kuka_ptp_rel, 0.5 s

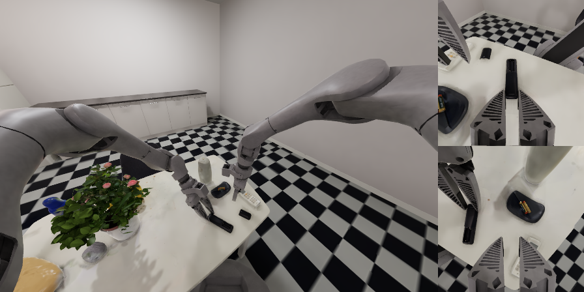R joints 60 -15 -139 -93 100 -42 9, 486 -67 65, 5 8 -100, 94 -34 2, 44. L joints -49 30 153 -82 -50 -23 -38, 398 76 20, -26 -47 -84, -88 48 0, 34. Base. Camera 48 24 678, 84 0 -54, 0 -100 0

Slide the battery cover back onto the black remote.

R: PTP_REL {A1 6.47, A2 -8.15, A3 -1.67, A4 -16.00, A5 14.76, A6 -4.22, A7 -15.34}
R: GRIP(45.7)
L: GRIP(23.9)
